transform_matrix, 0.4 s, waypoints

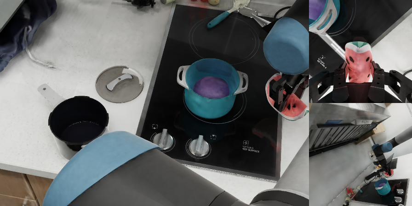R 780 26 72, -1 0 -100, 90 -43 -1, 42. Camera 148 -3 777, 54 29 -79, 48 -88 0
matrix: 0.432 0.902 -0.007 0.780 0.902 -0.432 0.000 0.026 -0.003 -0.006 -1.000 0.072; gripper: 0.042

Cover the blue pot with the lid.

matrix: 0.434 0.901 -0.004 0.750 0.901 -0.434 0.000 0.065 -0.002 -0.003 -1.000 0.159; gripper: 0.002
